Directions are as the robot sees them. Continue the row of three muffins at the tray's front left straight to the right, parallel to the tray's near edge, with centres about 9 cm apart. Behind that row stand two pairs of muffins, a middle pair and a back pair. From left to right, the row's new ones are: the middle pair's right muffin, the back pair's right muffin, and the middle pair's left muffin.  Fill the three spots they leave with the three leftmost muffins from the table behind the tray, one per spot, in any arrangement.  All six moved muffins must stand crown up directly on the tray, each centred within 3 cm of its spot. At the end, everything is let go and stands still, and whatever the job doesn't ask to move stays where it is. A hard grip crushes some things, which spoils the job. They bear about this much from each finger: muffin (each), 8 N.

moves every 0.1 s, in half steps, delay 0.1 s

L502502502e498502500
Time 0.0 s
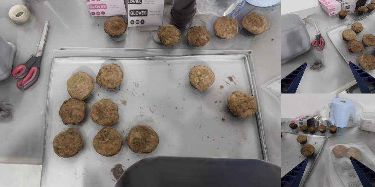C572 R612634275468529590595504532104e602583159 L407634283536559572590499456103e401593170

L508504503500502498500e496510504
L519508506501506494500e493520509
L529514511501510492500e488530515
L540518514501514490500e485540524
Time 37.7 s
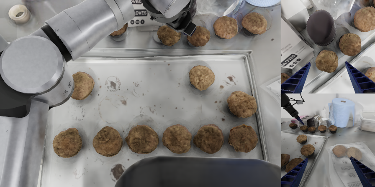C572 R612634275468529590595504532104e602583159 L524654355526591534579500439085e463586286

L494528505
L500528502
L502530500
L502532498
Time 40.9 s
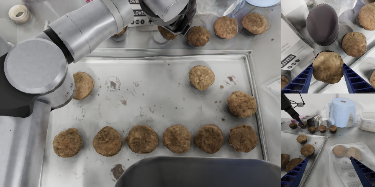C572 R612634275468529590595504532104e602583159 L523657356525591533579500439066e463587286

L500466502
L500468502
L500480502
L500492502
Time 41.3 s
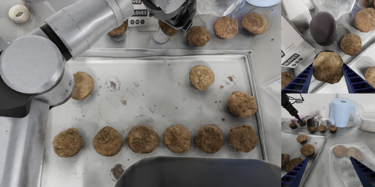C572 R612634275468529590595504532104e602583159 L523652356525591533579500439066e464585286

hold
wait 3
L500502496498500498500e492502501
L495510491495500494500e480508504
L488522481488500487500e458520507
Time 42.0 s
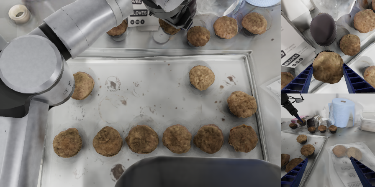C572 R612634275468529590595504532104e602583159 L523651355526591533579499439066e462585286

L481530474484500482500e443530509
L474532469481500478500e426540506
L464528466483500474500e409548500
L452520465484498470500e392552490
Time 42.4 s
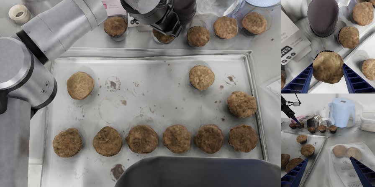C572 R612634275468529590595504532104e602583159 L520656351537590524579484440066e452590288

L436508467486496467500e383554477
L422496467492494469500e377554462
L404484469499492472500e371548444
L389476466505492477500e373538430
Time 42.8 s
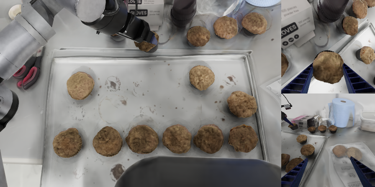C572 R612634275468529590595504532104e602583159 L506658345555581518574462445066e429601283

L381468461510492485500e378524415
L378466451513494494500e389508406
L381464441518496502500e400492399
L391466430519500510500e412474395
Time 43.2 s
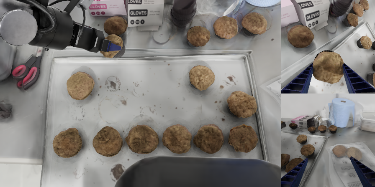C572 R612634275468529590595504532104e602583159 L478650336562573528573459446066e401604264

L408472420518506518500e428458401
L428478414515512524500e446444412
L445486408511516529500e461436424
L463494406510520531500e474432434
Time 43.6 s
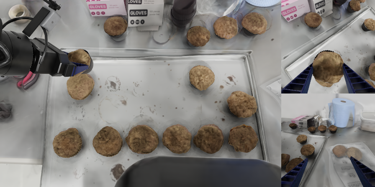C572 R612634275468529590595504532104e602583159 L460645320553578534575476438066e387596245

L477504408506522532500e486432449
L486512413501522530500e494436464
L493514420499522526500e501444476
L498516432498520520500e504454483
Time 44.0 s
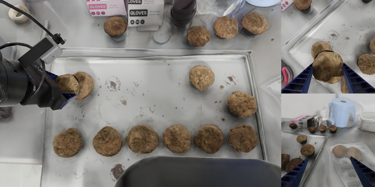C572 R612634275468529590595504532104e602583159 L454645302539587530568495427066e384582235

L500514450498516514500e505466491
L501508470497510510500e504480498
L501502488e502494500
hold
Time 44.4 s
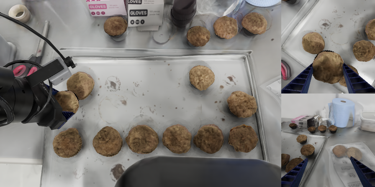C572 R612634275468529590595504532104e602583159 L454647293533591526561500421066e385576233

hold
hold
hold
L498514500
L498526500
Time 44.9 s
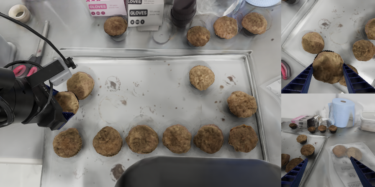C572 R612634275468529590595504532104e602583159 L454648293533591526561500421066e385576233

L500518498
L502516498
L502524500
L502530498
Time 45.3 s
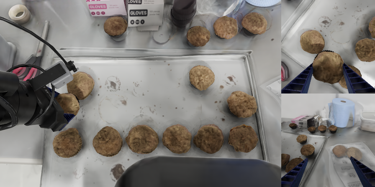C572 R612634275468529590595504532104e602583159 L454652293533591526561500421066e385577233

L502528500
L502520500
L504520500
L502526500
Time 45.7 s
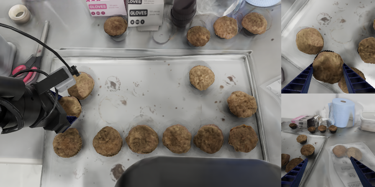C572 R612634275468529590595504532104e602583159 L454657293533591526561500421066e384582234

L502530498
L502528500
L502522500
L502518500
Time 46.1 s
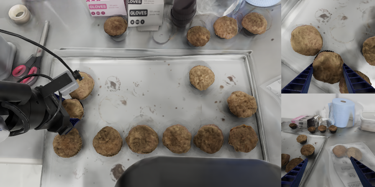C572 R612634275468529590595504532104e602583159 L454663293533591526561500421066e384587235

L500520502
L500516500
L500510500
L500504500500500498514
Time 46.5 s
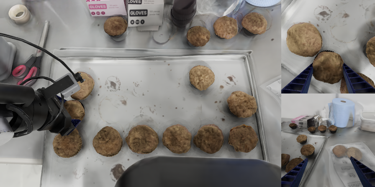C572 R612634275468529590595504532104e602583159 L454666293533591526561500421066e384589235

L502502500500500498511
L500500502500500500505
L498500502
hold
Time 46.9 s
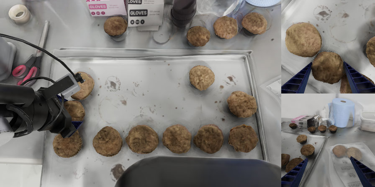C572 R612634275468529590595504532104e602583159 L454666293534591525561500421076e384590235

hold
L500488500
L500476500
L500470500
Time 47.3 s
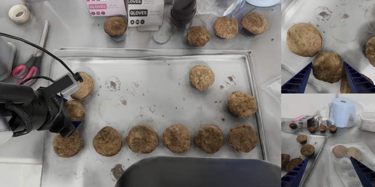C572 R612634275468529590595504532104e602583159 L454666293534591525561499421076e384589235

L500470500
L500472500500500500509
L500470500500500500509
L500470500500500500505
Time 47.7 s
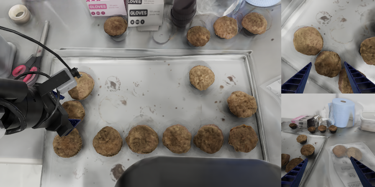C572 R612634275468529590595504532104e602583159 L454659293534591525561499421082e384583234

L500472500
L500472500
L500484500
L498494502
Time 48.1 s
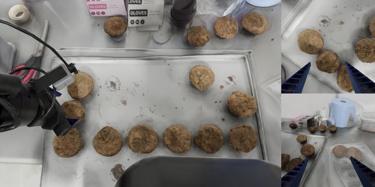C572 R612634275468529590595504532104e602583159 L454653293534591525561499421084e385578233

hold
hold
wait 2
L500500504e500502502
L498498520502492496500e498512504
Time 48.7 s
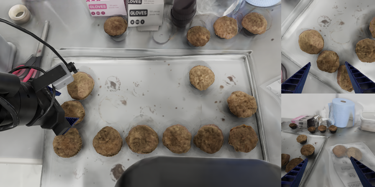C572 R612634275468529590595504532104e602583159 L454653293534591525561499421084e385578233

L495494541501484492500e497524506
L491492559501476488500e497536512
L492494573500472484500e498546520
L493498583498468480500e503554530
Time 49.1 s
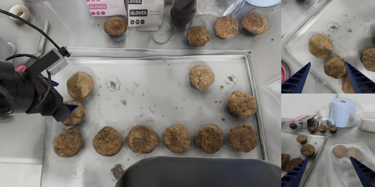C572 R612634275468529590595504532104e602583159 L453652302536588530571495430084e385583236

L498504589494466479500e509558541
L504512592491466477500e518560554
L516520591488468479500e530558565
L530528587482472482500e541552580
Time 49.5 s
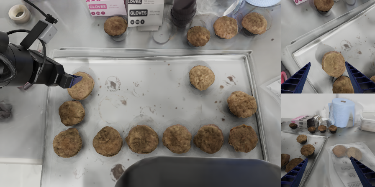C572 R612634275468529590595504532104e602583159 L453654320541584535584480449084e387594245

L544532586480476486500e554540588
L553536580479478492500e567528593
L562534571480480500500e579514594
L568530565481482506500e589500591
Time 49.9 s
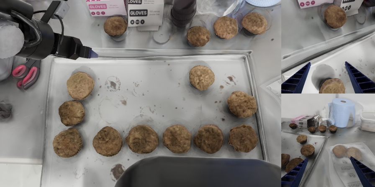C572 R612634275468529590595504532104e602583159 L462661337542585530589467469084e399602262

L565522561485486512500e598486583
L557512558490486519500e601472575
L547500555493486525500e604462563
L538486552499488526500e602458551
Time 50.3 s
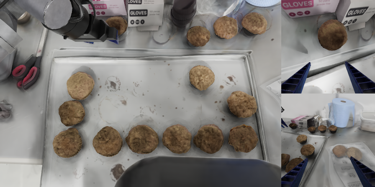C572 R612634275468529590595504532104e602583159 L475665349530592525595473483084e418599279

L526474551505488526500e595456536
L517464546507488525500e585456525
L513460543509488523500e576460517
L510460535510490519500e563466509
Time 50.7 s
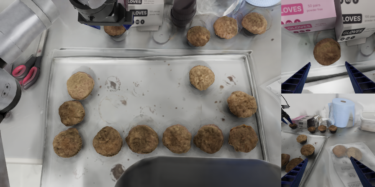C572 R612634275468529590595504532104e602583159 L480660358511595529599491491084e437591286

L503466526508492515500e545474505
L502478516505494509500e528484501
L501492506e510494501
hold
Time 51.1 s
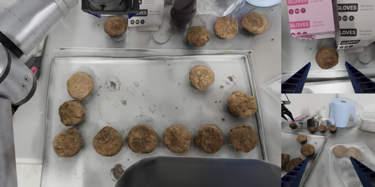C572 R612634275468529590595504532104e602583159 L481654363502594534600499496084e445586287

hold
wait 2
L498510504
L497522510
L497528510
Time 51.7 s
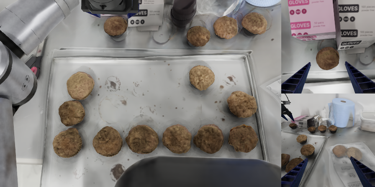C572 R612634275468529590595504532104e602583159 L481655364501594534600500496084e446586287

L499528506
L500530502
L502532500
L502532500
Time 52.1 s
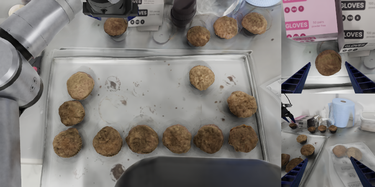C572 R612634275468529590595504532104e602583159 L480661365501594534600500496084e447589287

L502520500
L500520498500500500495
L500522500500500500495
L500522498500500500495
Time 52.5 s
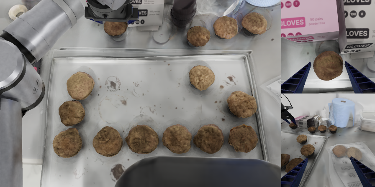C572 R612634275468529590595504532104e602583159 L480665365501594534600500496082e447592287

L502512500500502500495
L502504500500502500495
L502500500500500500495
L502502500500500500495
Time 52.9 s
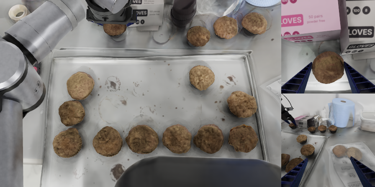C572 R612634275468529590595504532104e602583159 L480667365501594534600500496075e447593287

L502502500500500500495
L502500500500500500495
L502500500500500500495
L502500500500500500495
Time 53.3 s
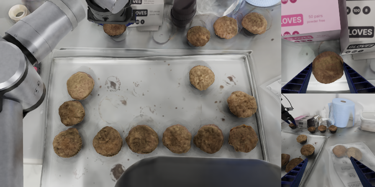C572 R612634275468529590595504532104e602583159 L480667365501594534600500496071e447593287

L502500500500500500495
L500500500500500500495
L500500500500500500495
L500500500500500500509
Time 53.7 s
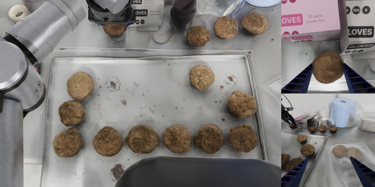C572 R612634275468529590595504532104e602583159 L480668365501594534600500496068e448593287

L500488500
L500476500
L500468500
L498466502
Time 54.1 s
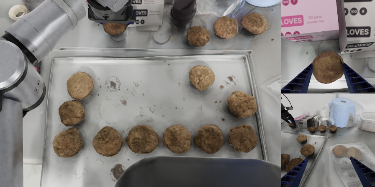C572 R612634275468529590595504532104e602583159 L481666364501594534600501496068e448592287

L500466502
L500466502
L496468502
L496480502
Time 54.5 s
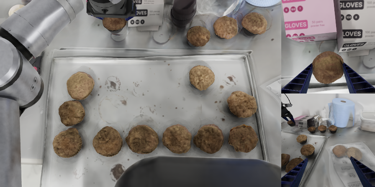C572 R612634275468529590595504532104e602583159 L481659364501594534600501496068e448589287

L498490502
L498496500
L498496500
L498496500
L498496500
hold
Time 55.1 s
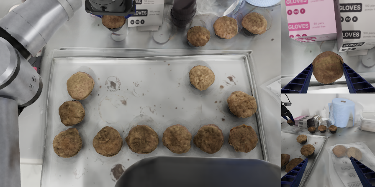C572 R612634275468529590595504532104e602583159 L480657365501594534600500496068e447588287

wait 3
Le498500500
L502500496500502500500e492500499
L501500492500506500500e484500498
L502502486500508500500e473500497
L502504480502510500500e465498496
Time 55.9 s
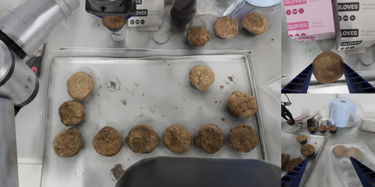C572 R612634275468529590595504532104e602583159 L481657363502594534600500494068e445587287

L505502473502512500500e459498495
L504504467500516500500e457498493
L507502459500518500500e455498491
L504502449502518500500e446496488
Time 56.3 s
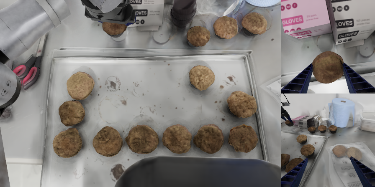C572 R612634275468529590595504532104e602583159 L482657358506594535599499484068e437587286

L503504441502518500500e444496484
L503504435502520500500e443496480
L502504427502522500500e445494478
L501504419500522500500e445492476
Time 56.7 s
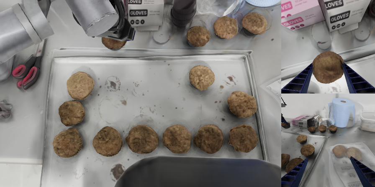C572 R612634275468529590595504532104e602583159 L482657345511593535596499472068e425585282

L498506412500522500500e447494474
L496506408500520500500e448494470
L493506404500520502500e450492469
L493506404500520502500e454492469
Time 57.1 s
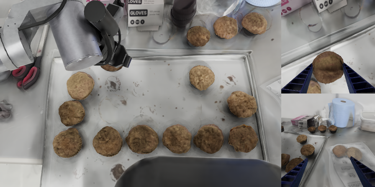C572 R612634275468529590595504532104e602583159 L481657327515593533591500459068e414584277

L491508404500520500500e458492467
L489508407498518500500e460492468
L490506411498516502500e469492471
L491506421498516502500e473492473
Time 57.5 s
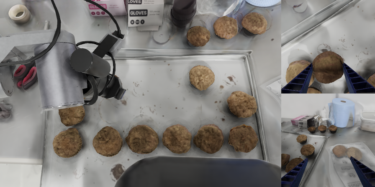C572 R612634275468529590595504532104e602583159 L479658308519593530585500447068e406582270

L488506431498514500500e475494475
L489506443498510500500e479494478
L493504458500508500500e488496487
L497502476e493498493
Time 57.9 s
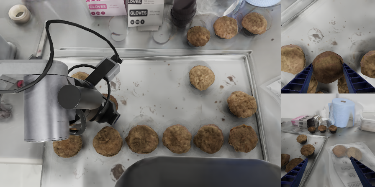C572 R612634275468529590595504532104e602583159 L477659295521594528580500440068e401580266

L499502490e498500498
hold
hold
hold
